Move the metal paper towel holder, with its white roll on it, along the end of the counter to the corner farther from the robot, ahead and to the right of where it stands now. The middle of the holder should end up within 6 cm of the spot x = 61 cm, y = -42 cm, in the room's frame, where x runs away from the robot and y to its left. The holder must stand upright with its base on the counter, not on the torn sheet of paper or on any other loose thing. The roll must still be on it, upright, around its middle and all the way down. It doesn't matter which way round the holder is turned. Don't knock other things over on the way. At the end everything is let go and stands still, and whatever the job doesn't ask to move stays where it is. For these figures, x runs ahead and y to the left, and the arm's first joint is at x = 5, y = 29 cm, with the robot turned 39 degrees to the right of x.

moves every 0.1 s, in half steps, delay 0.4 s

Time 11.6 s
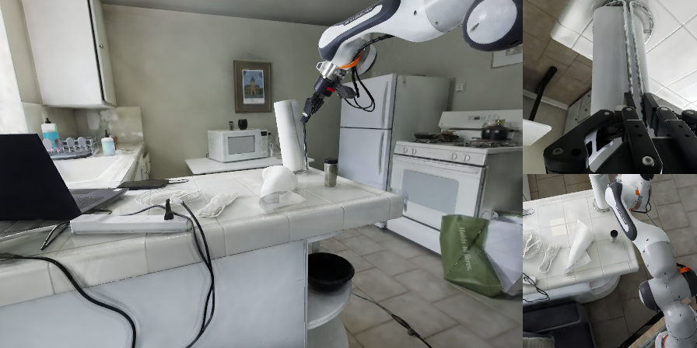C512 R540506509453583531447502415016e616458378

R498518498
R496516497
R497514495
R497510495
R498508498
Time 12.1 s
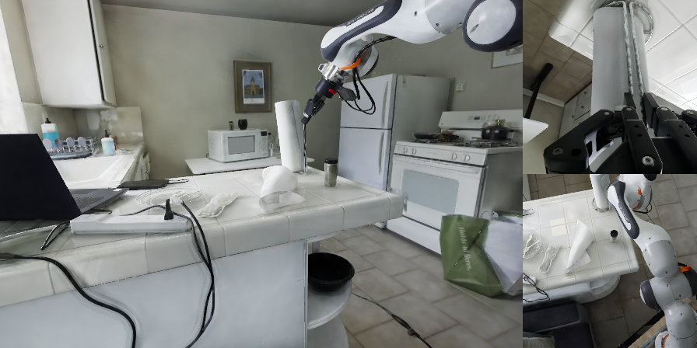C512 R540507510450582529450500414016e617458379

R501508496498500500540
R501506496498500500540
R501506496498500500540
R502500498500500500540
R510484498500500500540
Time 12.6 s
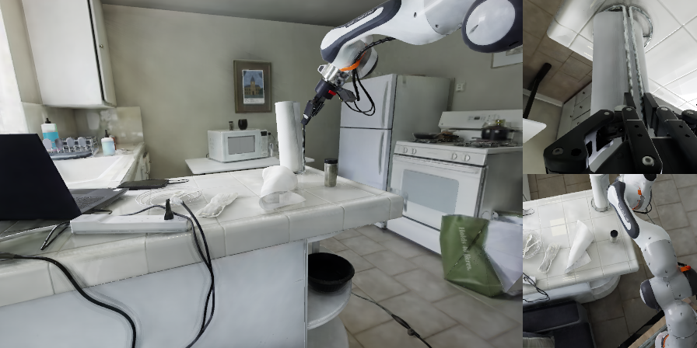C512 R540508510450582529450500413022e616459379

R517474494502502500537
R535458485502502500526
R553444473502502500514
R571432460
R582426450
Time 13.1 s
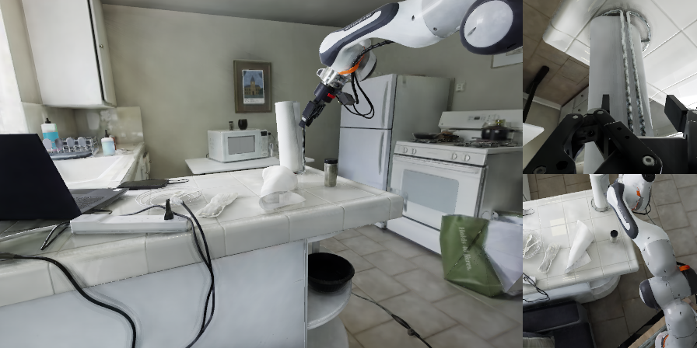C512 R539511509451582528451500413073e617458379

R581432443
R578440441
R556462450
R538480461
R524494473497500493500
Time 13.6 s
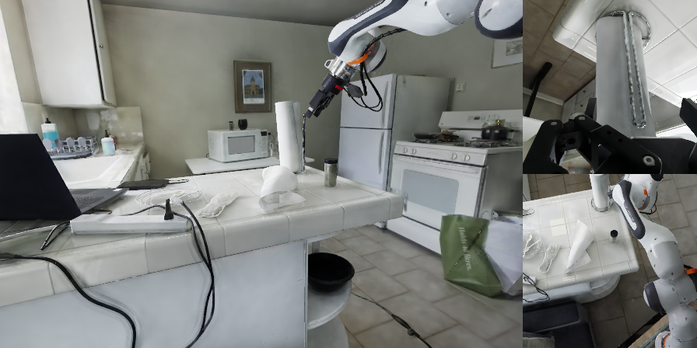C512 R548501507449581530450500414088e621452375

R519500483499500494500
R514496488
R509492491
R507490495
R504492499
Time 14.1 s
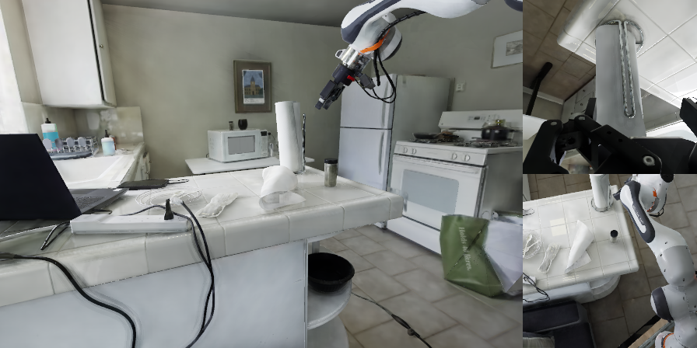C512 R554497502450581529450500413088e626446369

hold
hold
hold
hold
hold
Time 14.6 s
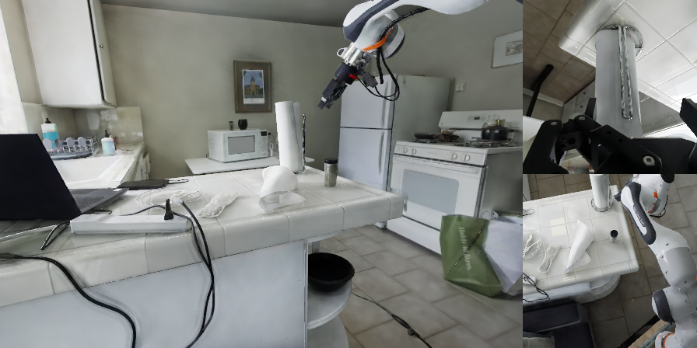C512 R555496500450582529450501413088e627445368

hold
hold
hold
hold
hold
hold
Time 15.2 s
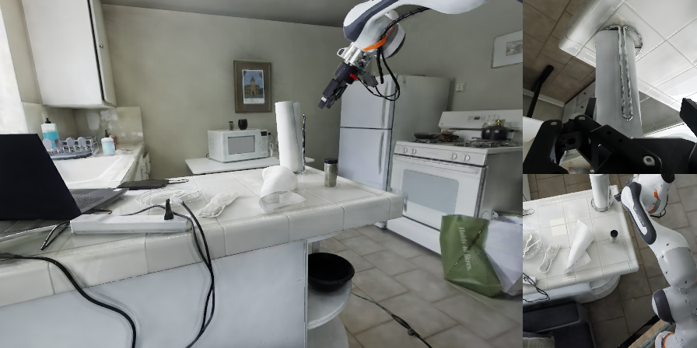C512 R555496500450582529450500413088e627445368

hold
hold
hold
hold
hold
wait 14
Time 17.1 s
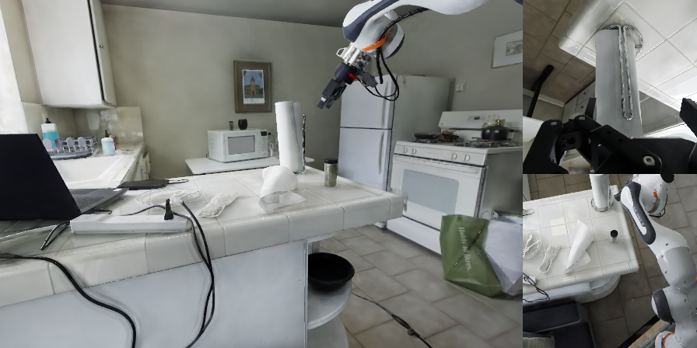C512 R555496501450582529450500413088e626445368

hold
hold
hold
hold
hold
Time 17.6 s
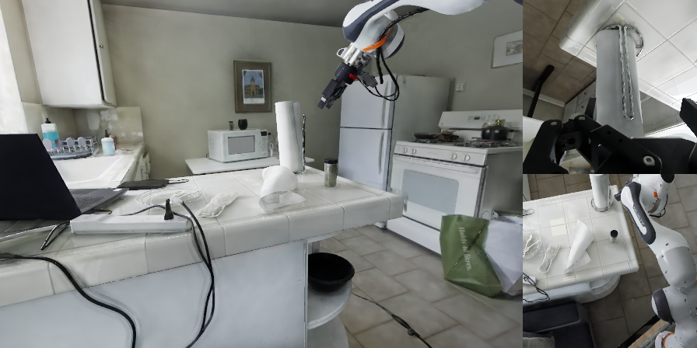C512 R555496501450582529450500414088e626445368

done
